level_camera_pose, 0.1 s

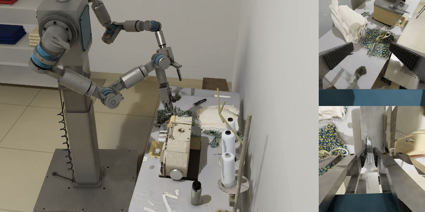R 68 1207 1596, 22 96 -16, -14 -13 -98, 18. L 83 1164 1922, 28 74 -61, -91 1 -40, 92. Base. Camera 1335, 0 57 82, 100 0 0
R517802649522596484486487402018 L521791731528574439409501460092 B500500500

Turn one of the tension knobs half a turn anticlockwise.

R516799649522596484486487402019 L521791731528574439409501460093
